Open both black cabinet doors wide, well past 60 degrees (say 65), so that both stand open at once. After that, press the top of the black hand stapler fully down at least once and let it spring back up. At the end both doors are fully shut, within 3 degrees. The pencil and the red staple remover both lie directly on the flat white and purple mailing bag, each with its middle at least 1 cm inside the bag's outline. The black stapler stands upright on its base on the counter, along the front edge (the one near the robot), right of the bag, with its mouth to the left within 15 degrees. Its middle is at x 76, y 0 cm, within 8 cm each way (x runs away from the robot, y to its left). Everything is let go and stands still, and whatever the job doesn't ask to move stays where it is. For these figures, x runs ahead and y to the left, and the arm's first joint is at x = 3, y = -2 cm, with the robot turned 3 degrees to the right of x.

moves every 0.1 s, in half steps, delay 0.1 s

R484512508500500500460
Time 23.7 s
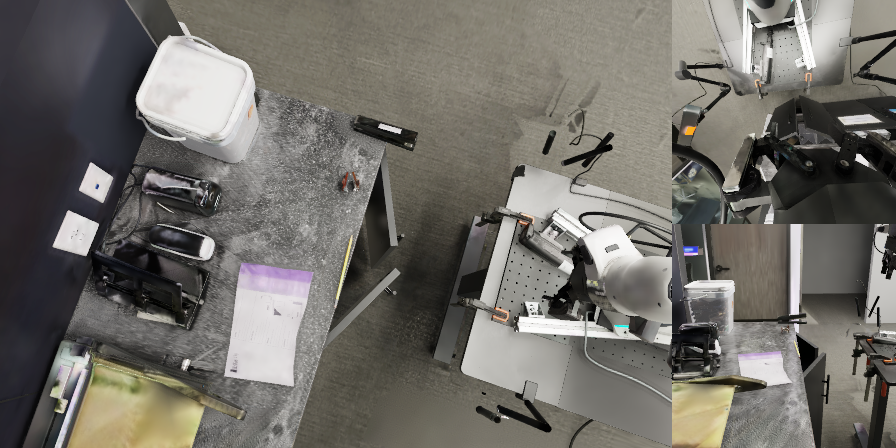C580 R602736268494599513458510410083e725665241

R466524513498500501460
R444540523499498503460
R429552532498498501460
R423556536498498501460
R421558541498498501460
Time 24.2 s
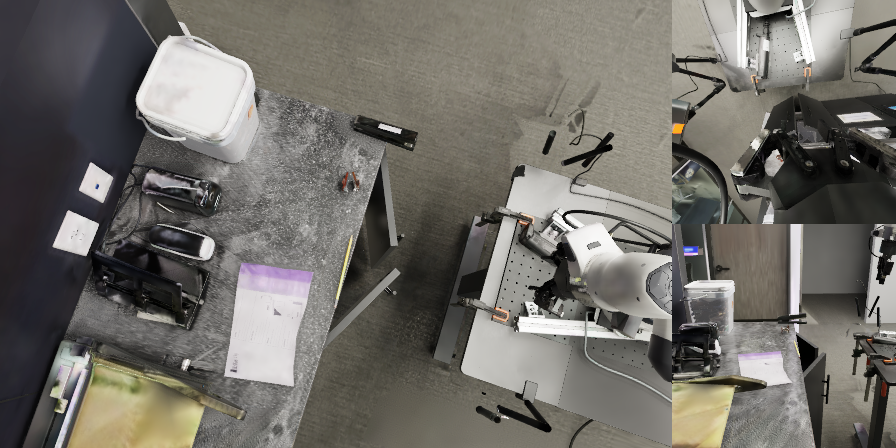C580 R594742270492599512458508410047e718661243

R417556542498498501460
R415552543498496501462
R433534533500496500471
R429534534500496500479
R425534535500496500488
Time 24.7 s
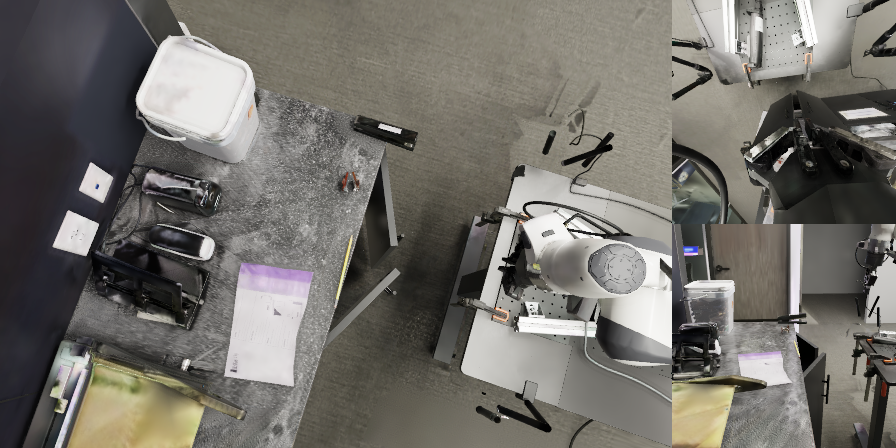C580 R583753275492599510458506410004e702654247

R416542540
R434532535
R429538534500496500500
R423540536498496501500
R416546539
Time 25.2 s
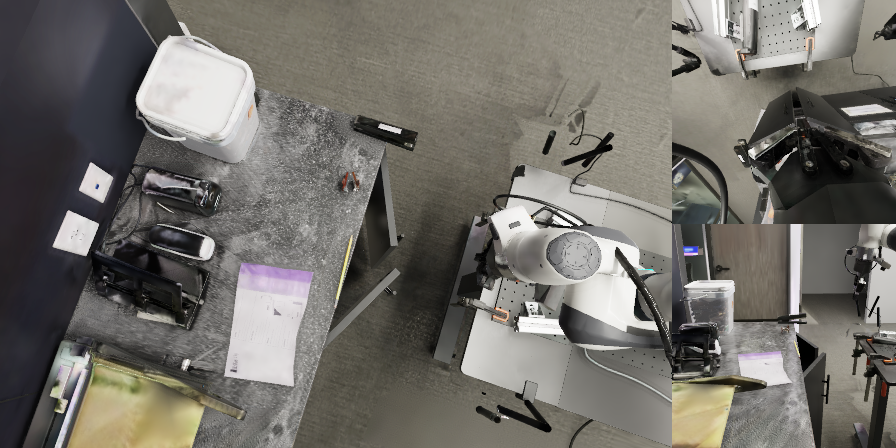C580 R572760280491599509458505409000e687651252

R431536533
R430540536501494502500
R424542538499494503500
R416546540499494503500
R432534535
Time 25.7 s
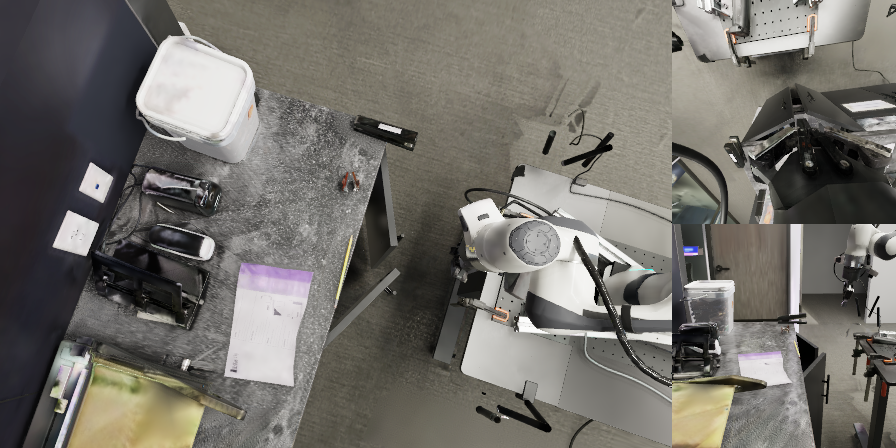C580 R561768284490599508459503409000e672651258

R428540537
R424542538
R416548540501496504500
R431538533
R429544534499498503500
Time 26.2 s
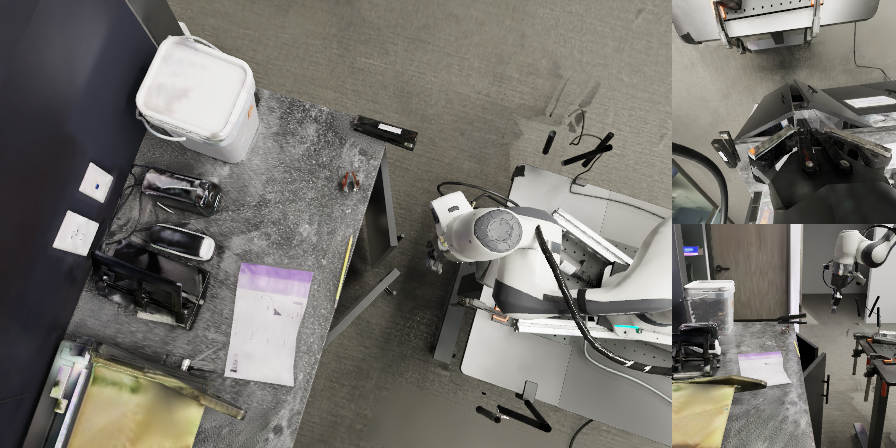C580 R550777289490599506460502408000e659654264

R427550533
R419556535499496504500
R434544530
R434550530
R438550529
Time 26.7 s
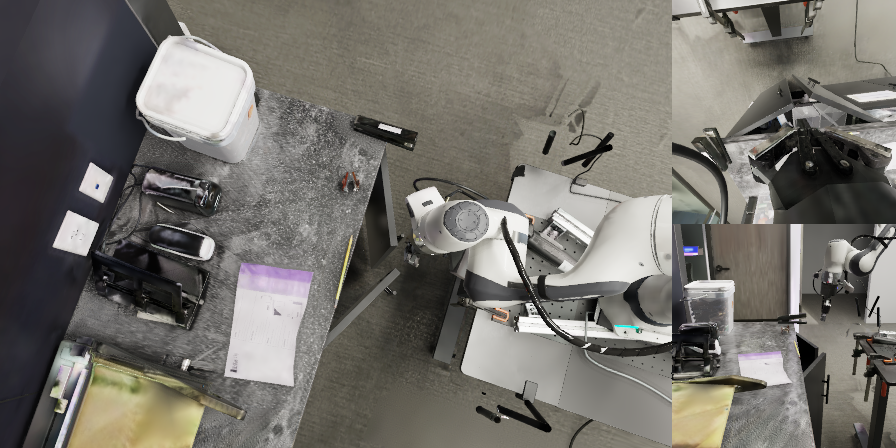C580 R540786292489599505461500408000e646659270

R438548529
R447542524
R453536522501498502500
R458530518
R461522517
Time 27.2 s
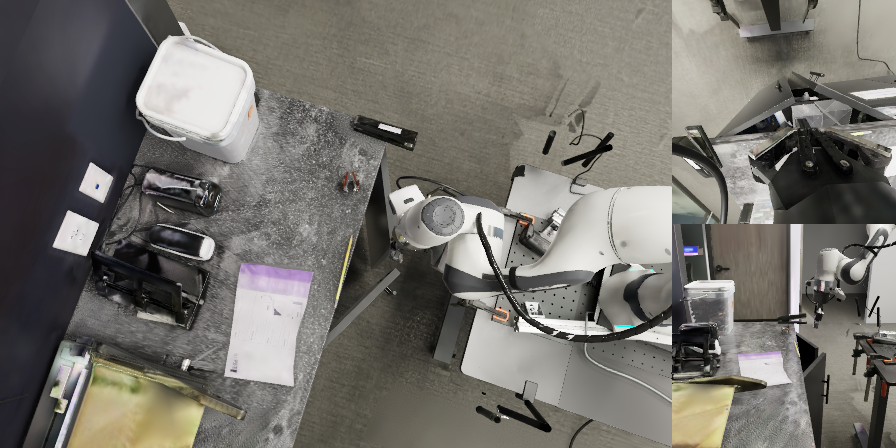C580 R533794295489599504461499408000e638665274

R465518516
R470516516
R473512515
R475512515503498503500
R475512515
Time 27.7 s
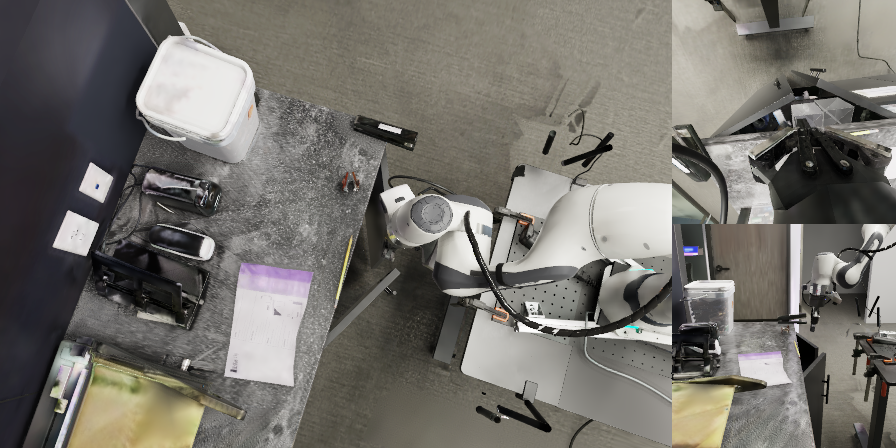C580 R529798296489599503461499408000e634668276

R475512515
R479508513
R480504511
R484500509
R486496509
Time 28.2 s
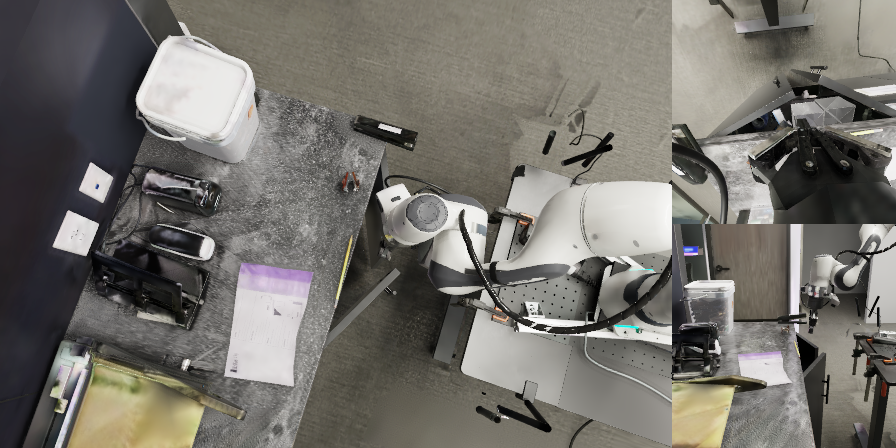C580 R528800296489599503461498408000e632669277

R488496508
R488496508
R490498508
R493500504
hold
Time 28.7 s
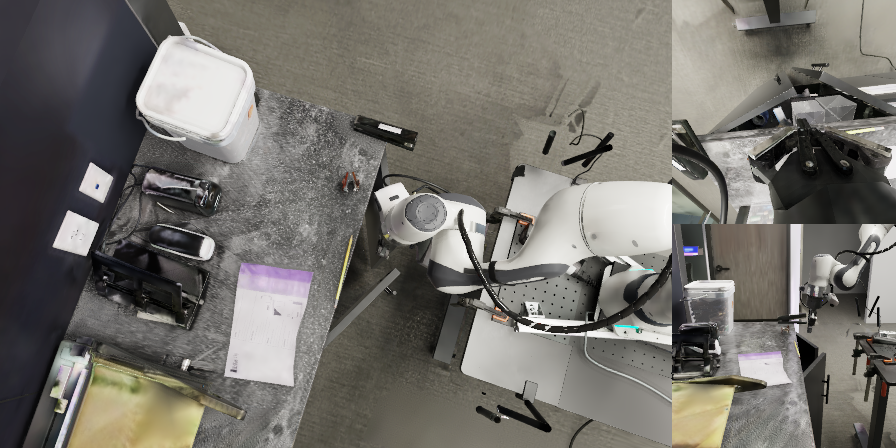C580 R526799297488599504462499408000e632670277

hold
hold
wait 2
R499522503
R497546505
R494574508
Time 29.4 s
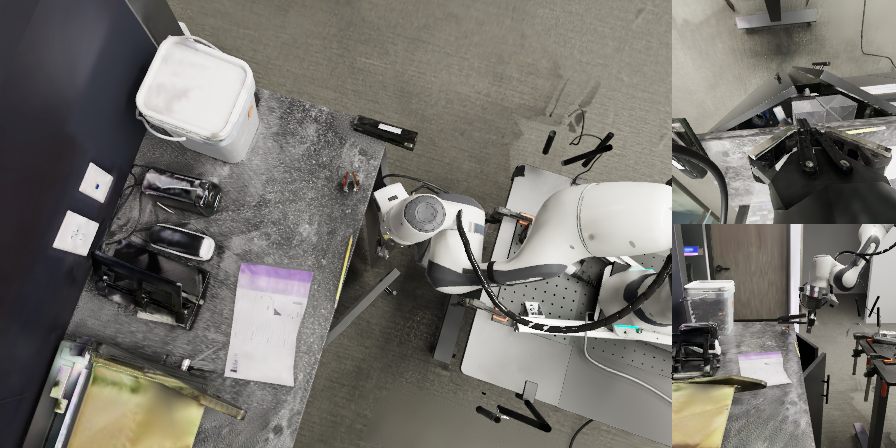C580 R526801298487599505462500407000e630672277

R491592509
R489588510
R486590509
R484588509
R495572510
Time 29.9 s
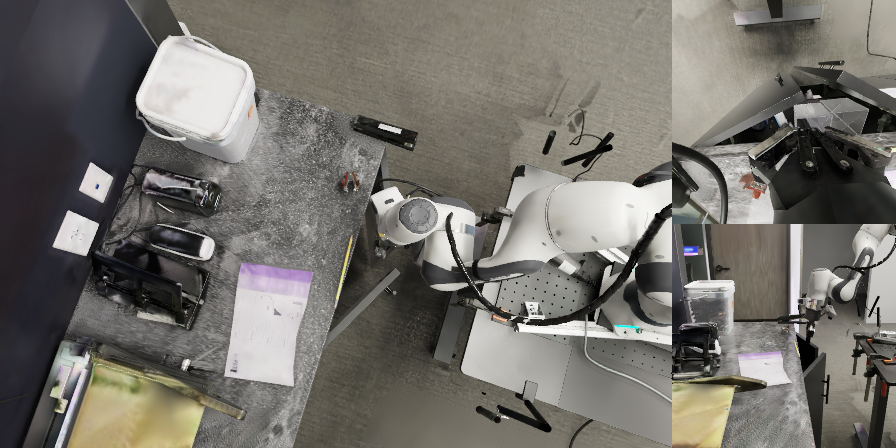C580 R526817300488599504463500407000e624679280

R507554508
R522530508
R532510506497504499500
R544498504
R556492503496504495500
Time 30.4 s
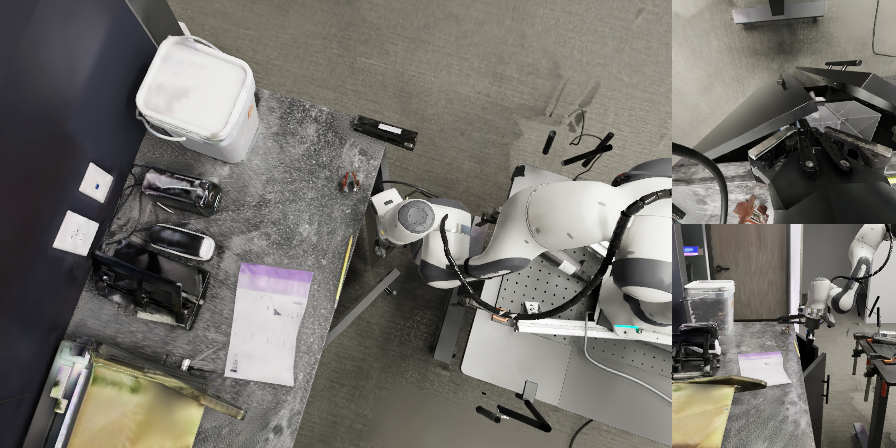C580 R528826301488599504463500407000e620683282

R571488506496506493500
R583484510495506491500
R602482516494506489500
R616480520493508485500
R600480515494506487500
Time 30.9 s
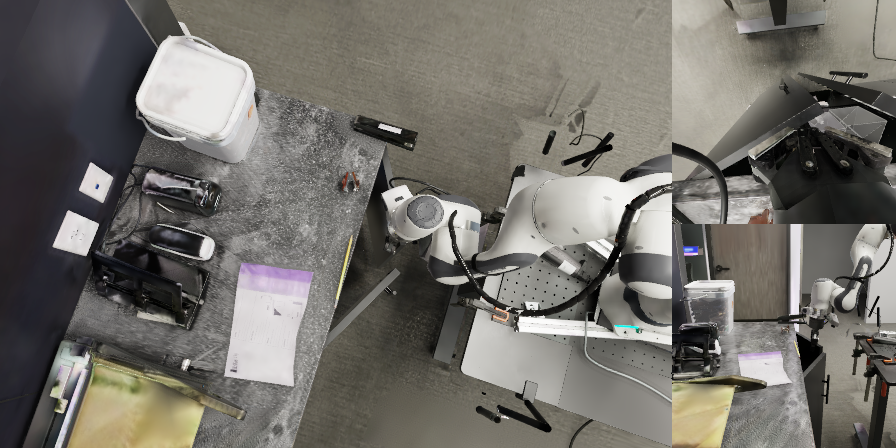C580 R537827304492600504460500408000e623681283

R603478518493504485500
R608478519492504484500
R608478519492504484500
R613478528492506482500
R615478535492506482500
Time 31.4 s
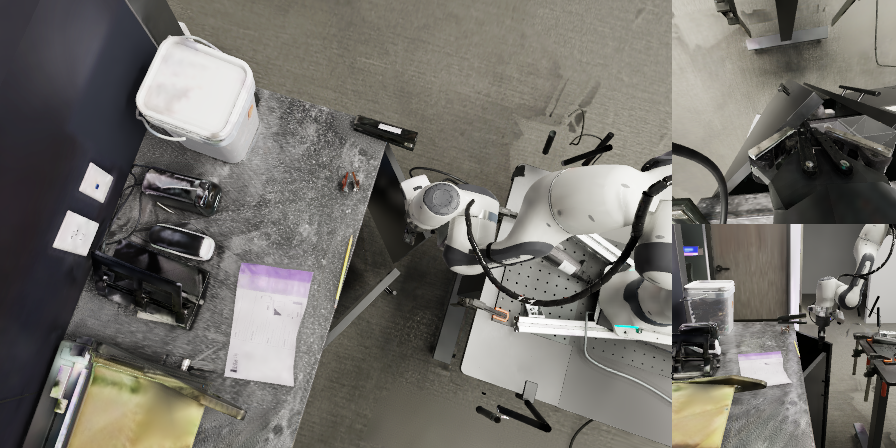C580 R551827310499600502457502410000e628677286

R617478541489506480500
R614478546489506480500
R610478552489506480500
R603478550490506482500
R597478552490506482500
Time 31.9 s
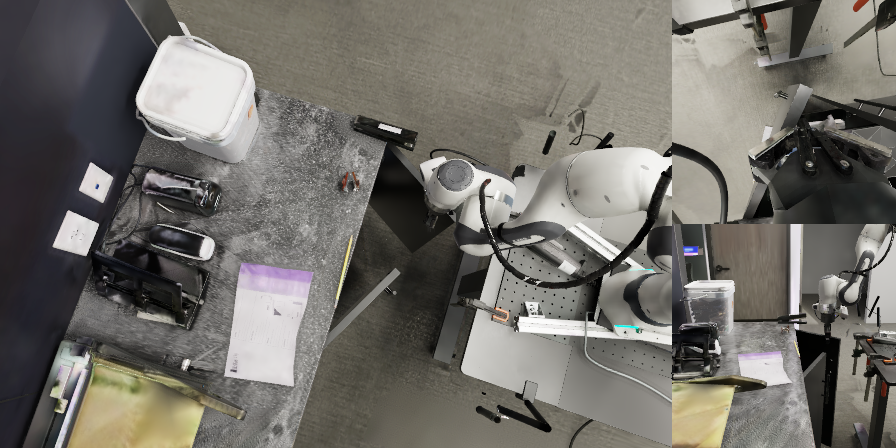C580 R567827321509600500454504411000e632674289

R591478552490506482500
R555478520492506488500
R518478490494506494500
R479478454494504500500
R454480431495506504500
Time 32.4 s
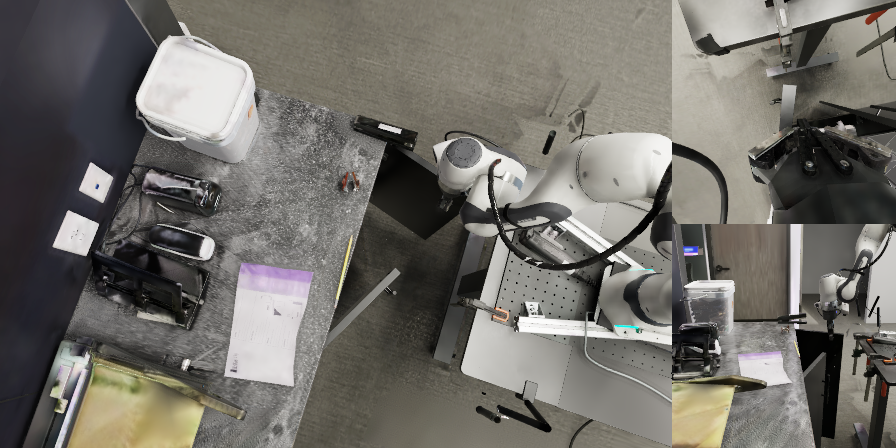C580 R574826328514599498452505413000e634674291

R437480418497508505500
R453484435497508503500
R451486436497508505500
R448490439498510507500
R439492436498512507500
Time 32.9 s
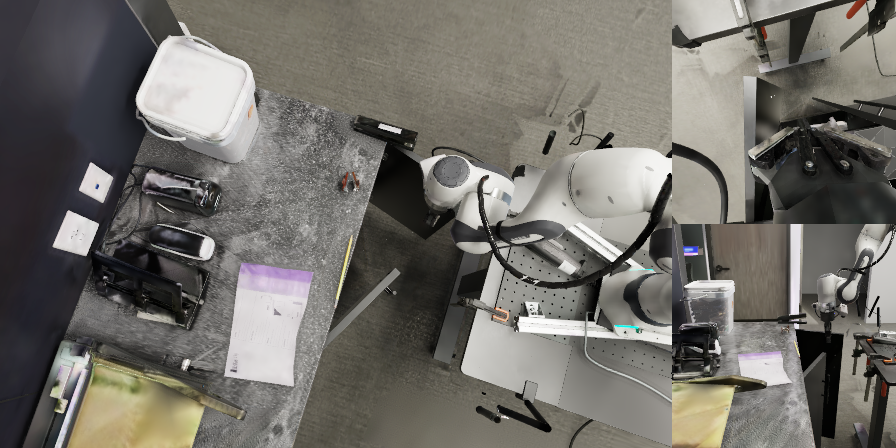C580 R563824316510599499450504413000e631674287

R448496444498510507500
R444500439498510507500
R439502438499510509500
R431502432499512509500
R443502443498510507500
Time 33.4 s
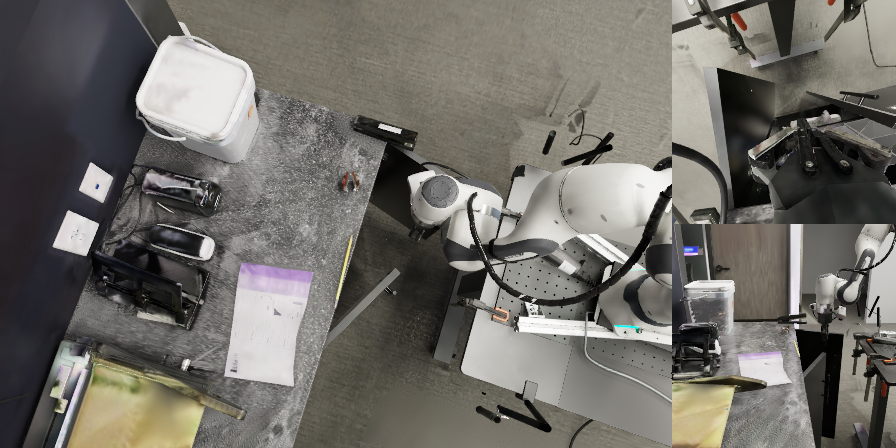C580 R552824307505600500448503415000e628675283

R441502442498510507500
R438502441498510507500
R430502435499512509500
R444504445498510507500
R445504442498510507500
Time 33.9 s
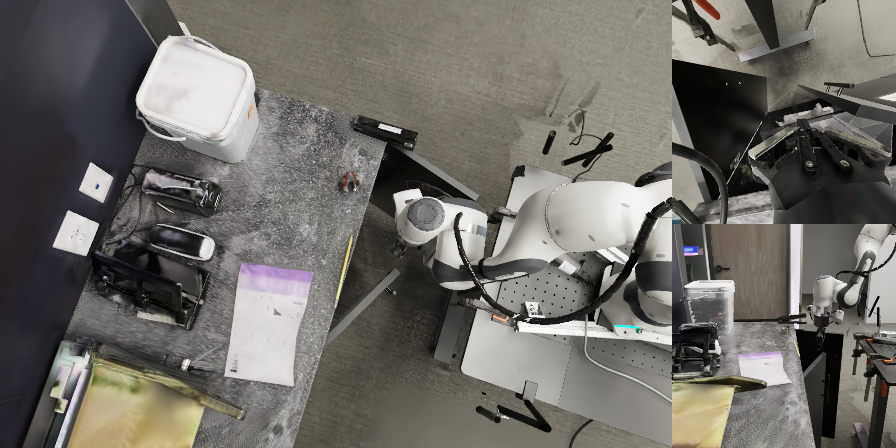C580 R541824296500600501445501416000e624678279

R442504441498510507500
R443504443498510507500
R441504437500510506500
R440504434501510508500
R458504438499512504500
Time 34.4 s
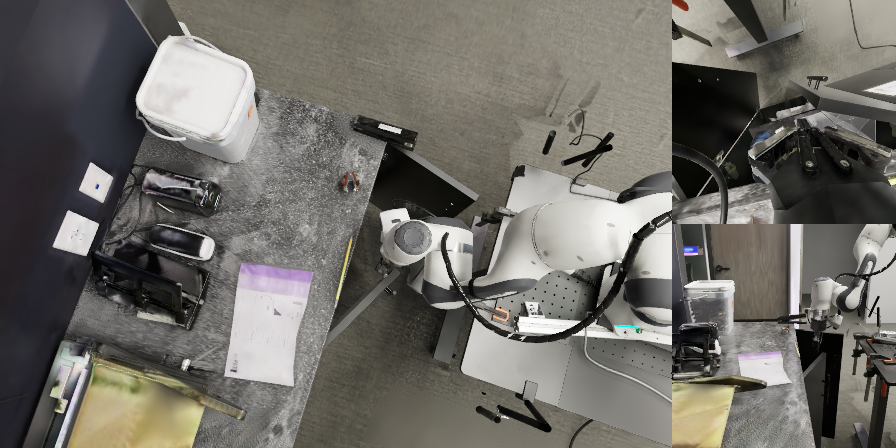C580 R530824285496600502443499418000e620680274

R478504446499512503500
R501504460497512499500
R517502469497512497500
R528500472496514495500
R538498468496514493500
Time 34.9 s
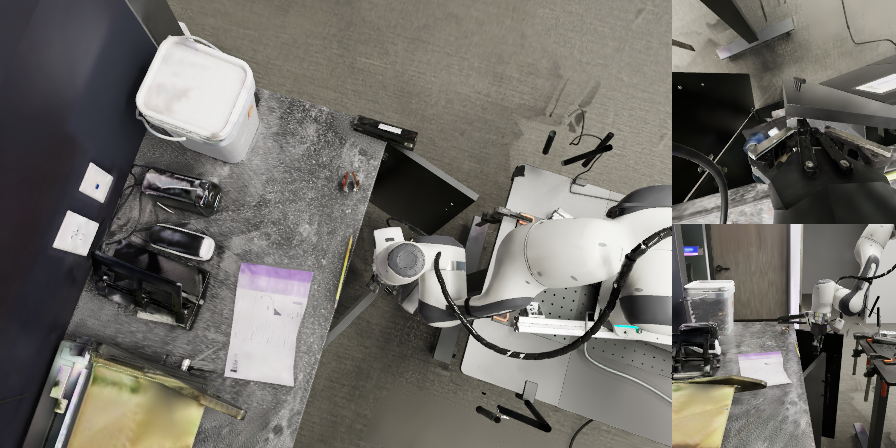C580 R528825276495600502439498421000e618682270

R547498459492518490500
R555494450491522486500
R566490434487530479500
R575486420485534475500
R578482406484538472500
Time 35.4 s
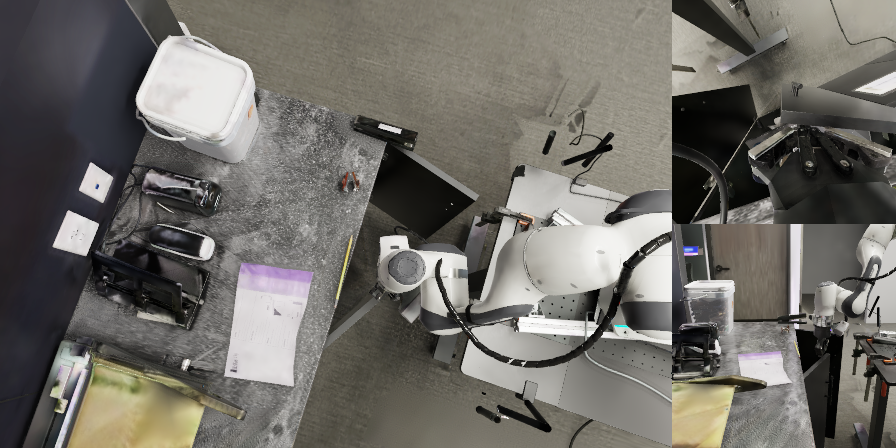C580 R533827268502600497428500430000e618681268

R580478398482538470500
R571478409485532473500
R566478406484534472500
R563478405484536472500
R554478417485532473500
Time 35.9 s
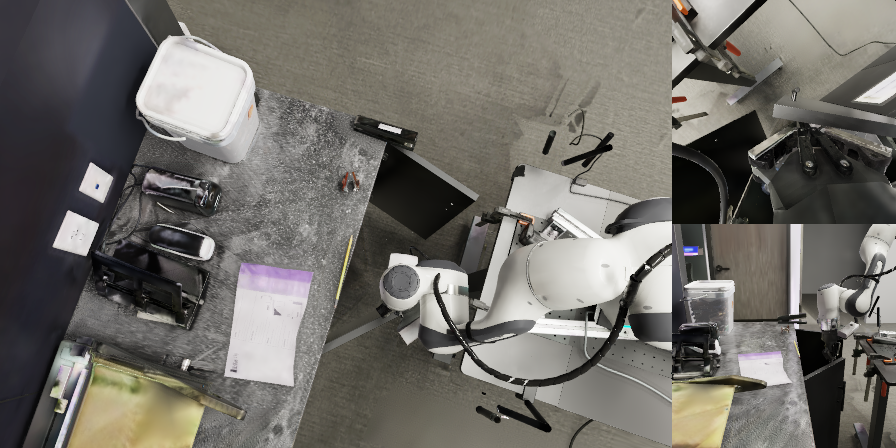C580 R541827255513598489417505444000e618680265

R544476418484530476500
R535476423486528477500
R531478429487526479500
R525480437488522483500
R522482444488520483500
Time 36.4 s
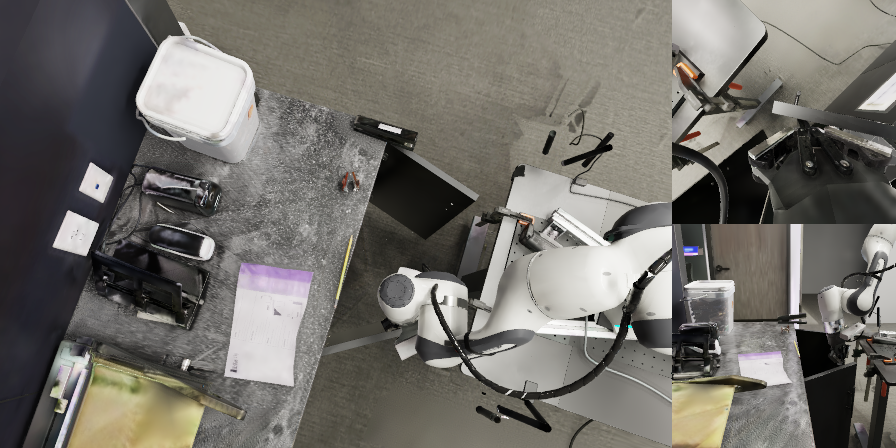C580 R545826244520596480411510456000e618680264

R519484449489518485500
R516486454491516484500
R515488457491514486500
R515490457491512486500
R513490462492510488500
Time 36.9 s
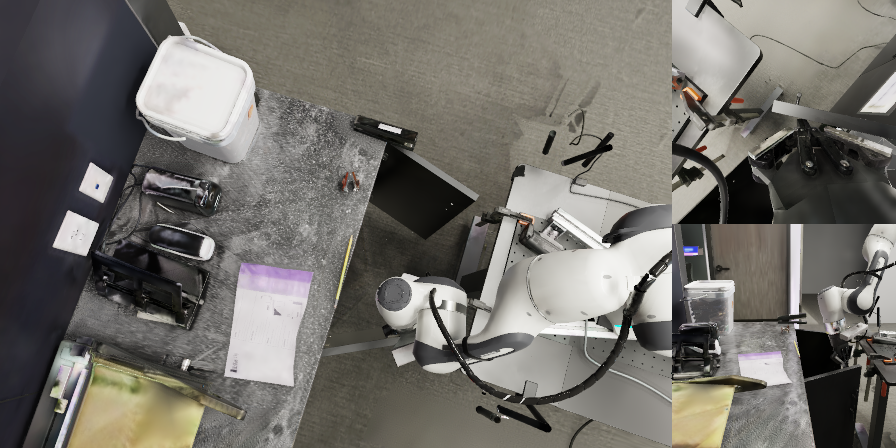C580 R546825239523594476408513463000e618681263

R513490462492510488500
R513490462490510489500
R511490465491510491500
R511490469492508490500
R512488473493506492500
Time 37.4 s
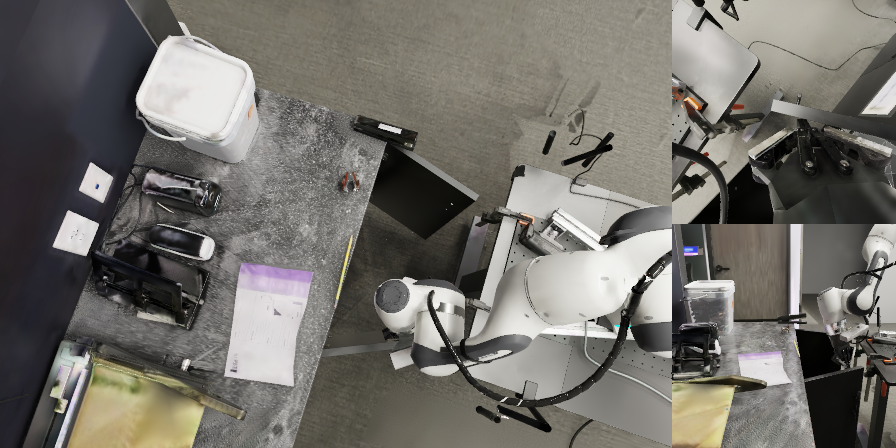C580 R547825237524594474407515465000e617681263

R511488477493504492500
R511488477493504492500
R511488477493504492500
R508490480494504494500
R506492487497504497500
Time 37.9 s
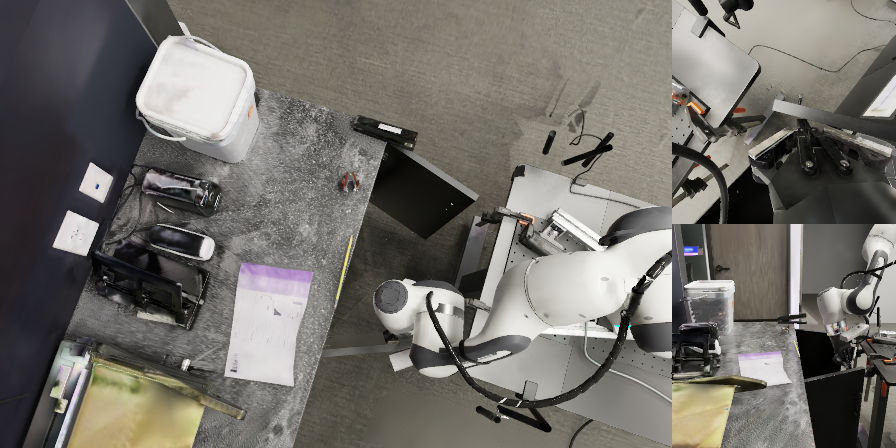C580 R548824234527592472407516466000e617681262

R504496494
R503498501
R502498506
R502498506
R502498506
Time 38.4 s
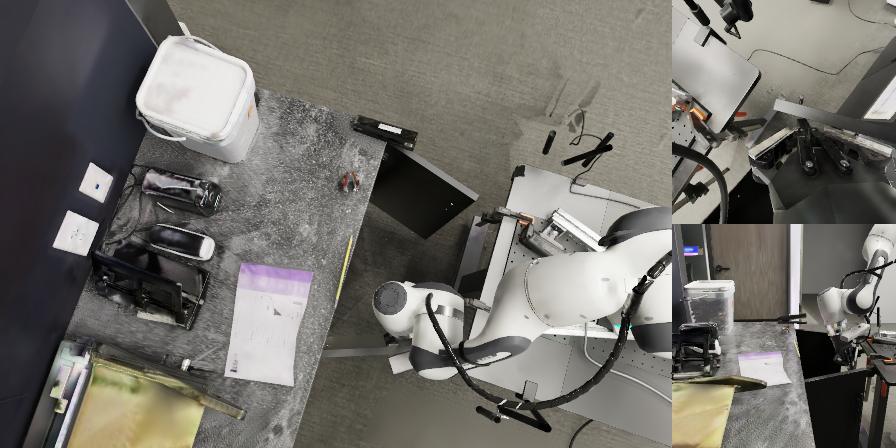C580 R548824233527592471407517467000e617681262

R501498504
hold
hold
hold
R492486513503502501531
R479472526505508503531
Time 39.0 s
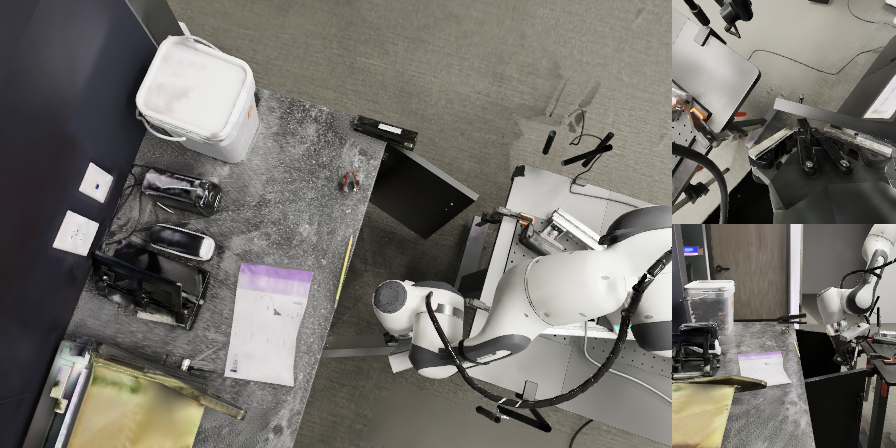C580 R548824234527592471407517468002e618681263

R455444549511516503529
R438420567516522505520
R424402582521526506512
R420396590523528505500
R418398590525528504500
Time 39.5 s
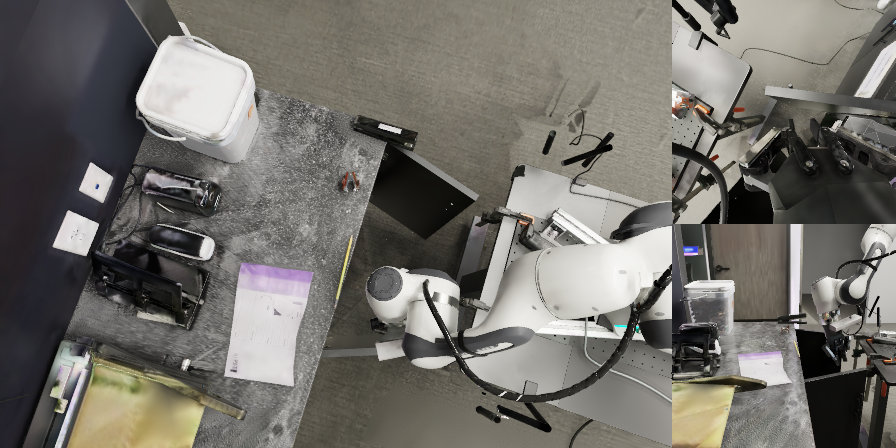C580 R535809246519595475402515485031e621678264

R416404591527528504500
R420428583525526504500
R424448576522524503500
R428464568522522503500
R446484547517514501500
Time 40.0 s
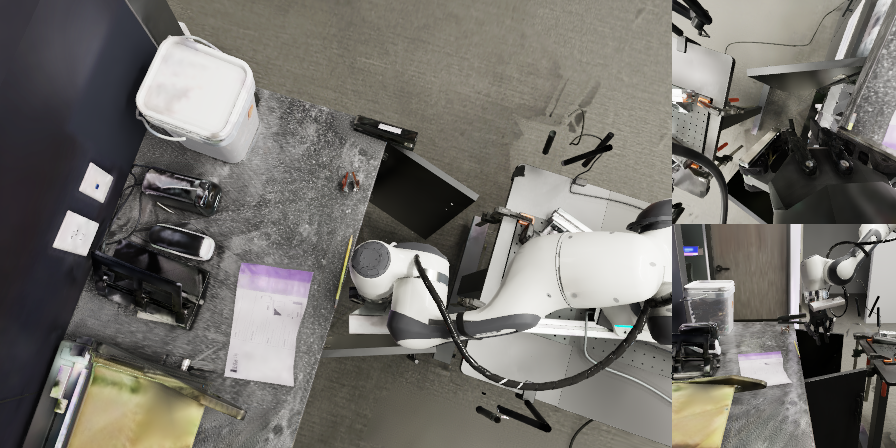C580 R523796260512598482401513502031e622676265

R442498549517514501500
R434506554517514501500
R425510565520516502500
R439512550515512501500
R442512547515510501500
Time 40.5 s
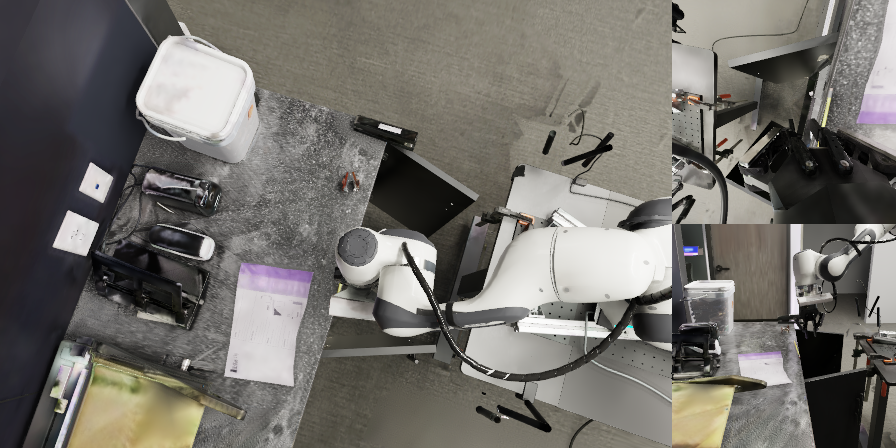C580 R514793270509599488401511513031e619680265

R444512542515510499500
R446510539515508499500
R451510535513506500500
R457516529513506500500
R464522525513506500500
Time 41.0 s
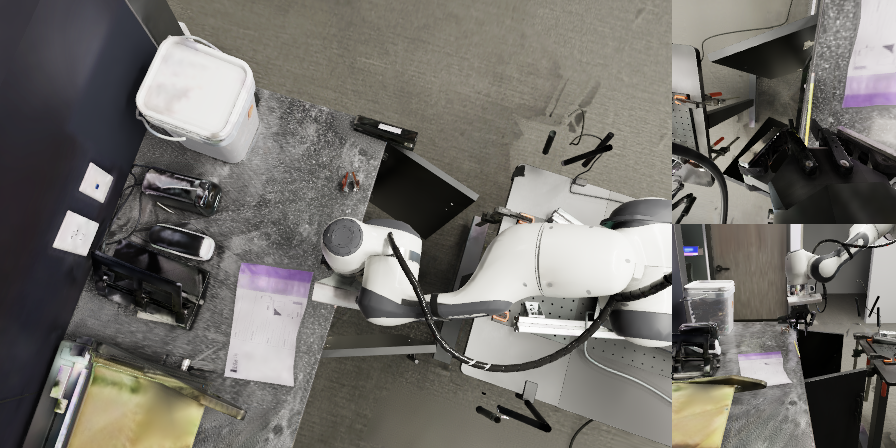C580 R507794276508599491402510520031e615685266

R468524519513506500500
R472524518513504500500
R475520513511502501500
R480520511511502501500
R482522508511502501500
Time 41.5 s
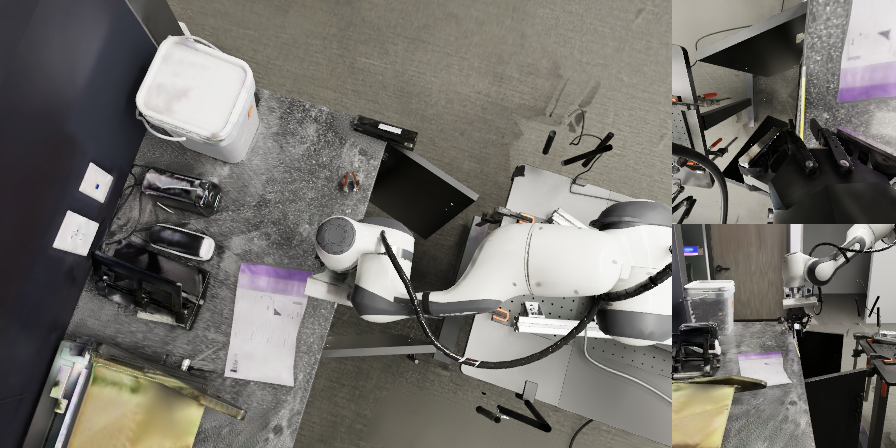C580 R505797278508599493403509524031e612689266

R484524508511502501500
R483520506511500501500
R483516506509500503500
R483512506509498503500
R483510506509498503500
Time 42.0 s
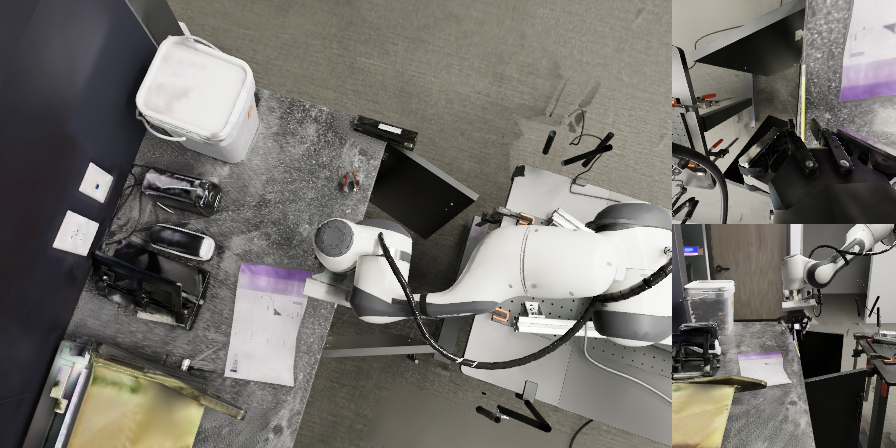C580 R505798278509599494404510526031e612690266

R484510508508498504500
R483510506508498504500
R483508506508498504500
R486508503505500503500
R490506501
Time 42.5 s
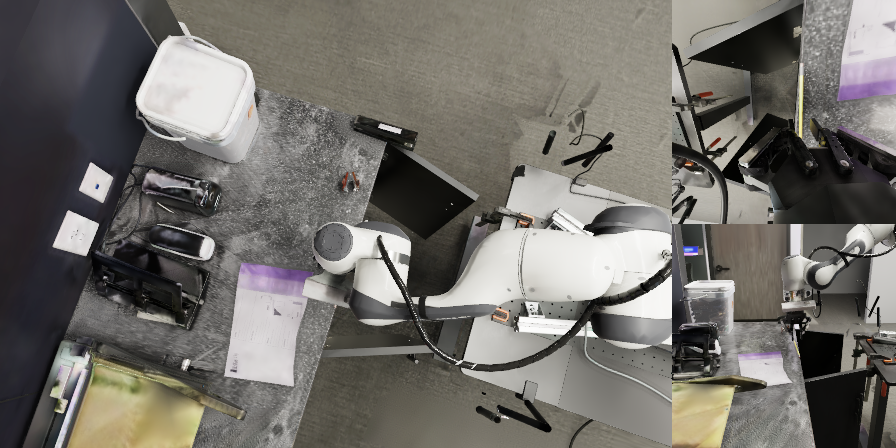C580 R504799279508600497404508525031e611691265

R494502502
R499500503
R501498504
hold
hold
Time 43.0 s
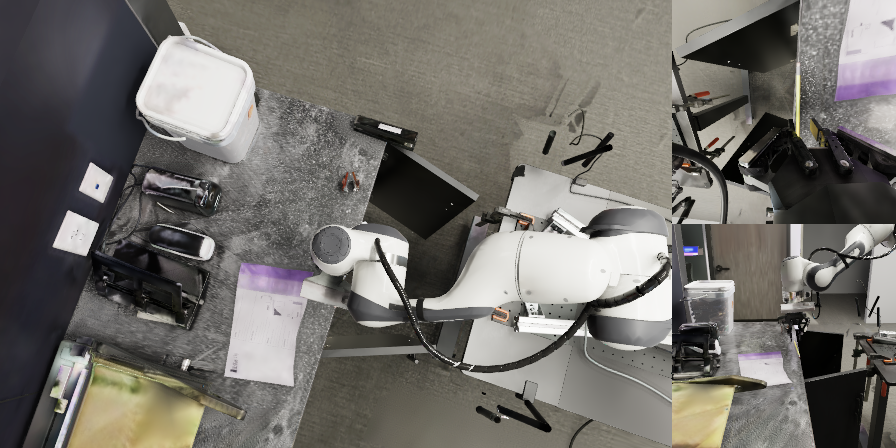C580 R503800279507600498404507526031e610692264

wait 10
R503498497
R503498497
R503498497
R503498497
hold
hold
hold
R504504499
R503510497
R503516497500498500500
R503520497
R499520498
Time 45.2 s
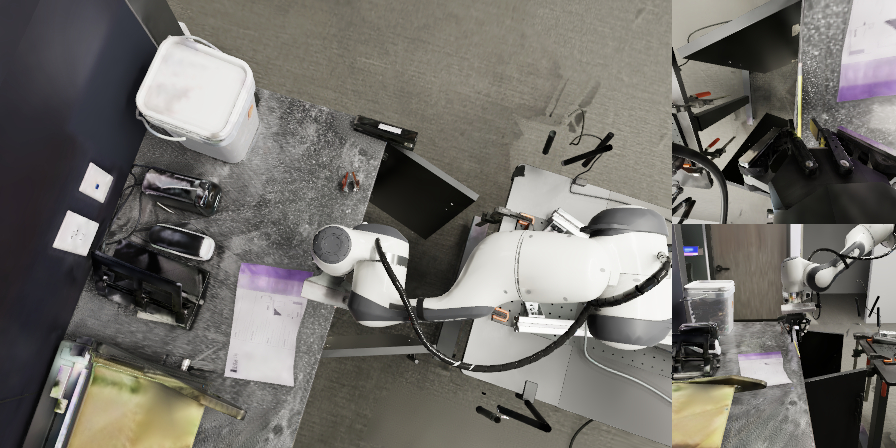C580 R504801279508600498404508525031e610692265

R497522499
R496522499501496502500
R495526497
R493528498
R493530498
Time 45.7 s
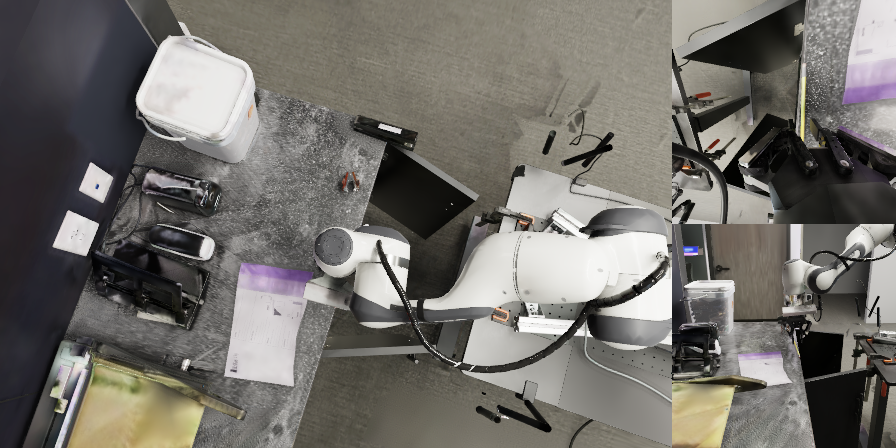C580 R505803278508600497404509525031e610692265

R492528501
R491526503
R489524504
R489524504
R489524504
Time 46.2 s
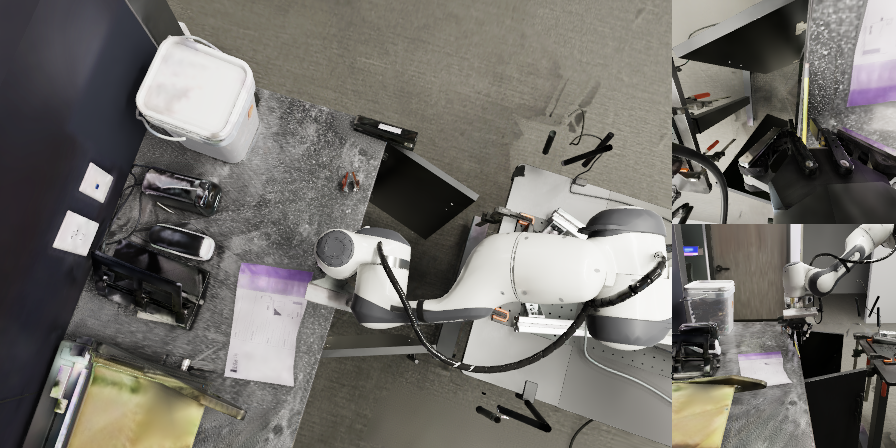C580 R505806277508600497404509525031e610692264

R489526504
R489526504
R487526504
R487524504
R487524504
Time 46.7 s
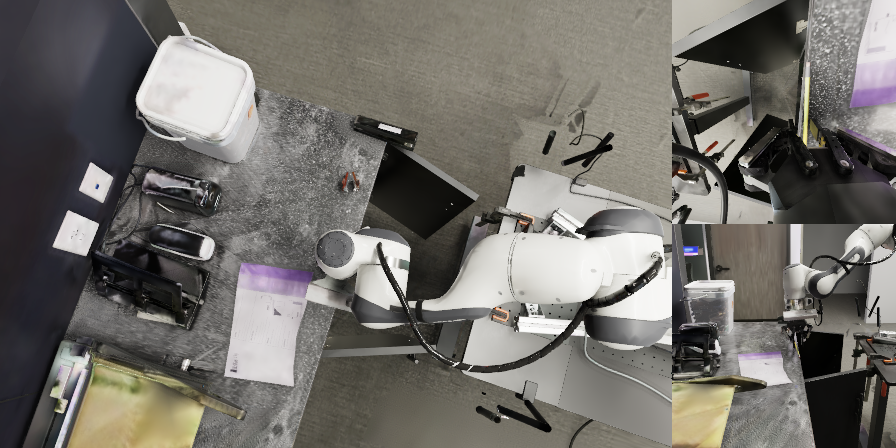C580 R505808277508600497404509525031e610693264

R486524503
R486524503
R486524503
R487524504
R487526504
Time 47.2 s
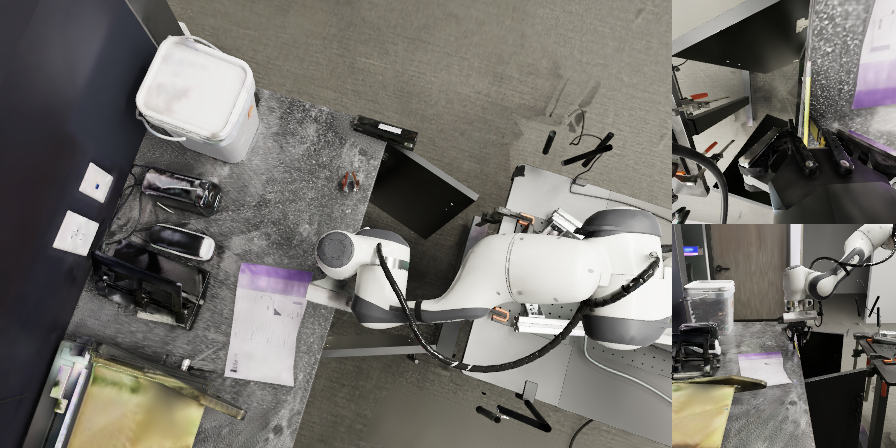C580 R505809277508600497404508525031e609694264

R487530504
R487532504
R487536504
R487534504
R487532504
R500500500500500500500
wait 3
R496500501501498502469
R491498503501496502469
R489498504501496502472
R484498503501496502481
R484498503501496502489
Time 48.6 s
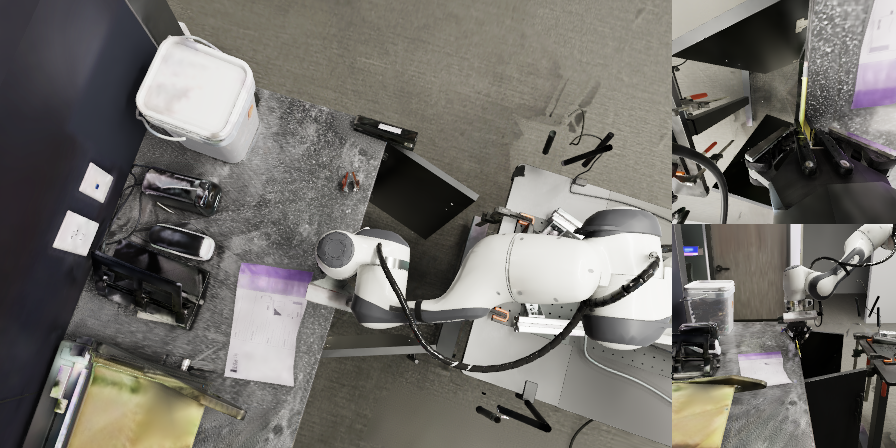C580 R505809277508600497404508525007e609694264

R486500503501496502493
R487500504501496502493
R489502504501496502493
R489502504
R489502504
R489502504
R491504503
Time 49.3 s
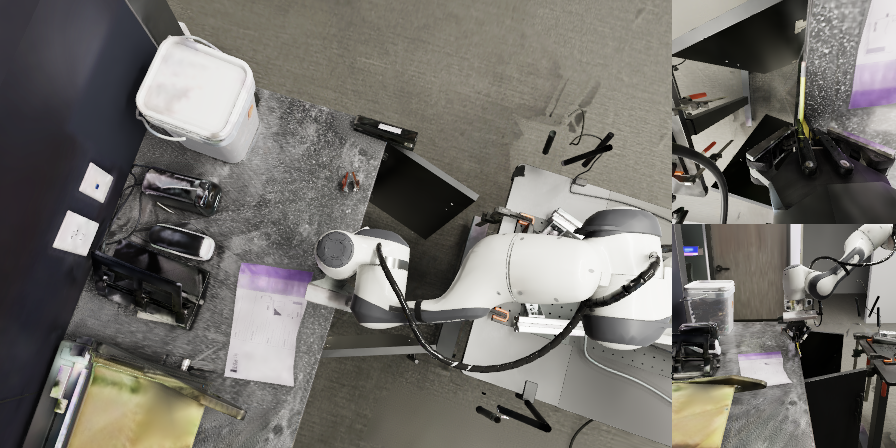C580 R504808277507600497403508524007e609694264

R492506503
R495508504
R495508504
R497506503
R497502503
